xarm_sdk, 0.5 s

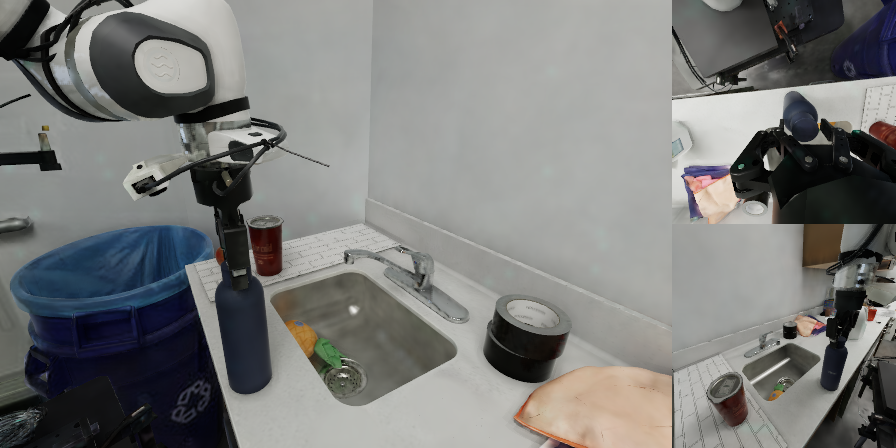R 364 68 203, 0 0 -100, 35 94 0, 65. Camera 173 -342 447, 65 67 -36, 71 -70 -1
arm.set_servo_cartesian([363.9, 67.7, 203.0, -180.0, 0.1, 159.8])
arm.set_gripper_position(635)

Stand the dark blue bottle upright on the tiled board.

arm.set_servo_cartesian([366.4, 68.7, 201.4, -180.0, 0.1, 159.8])
arm.set_gripper_position(108)
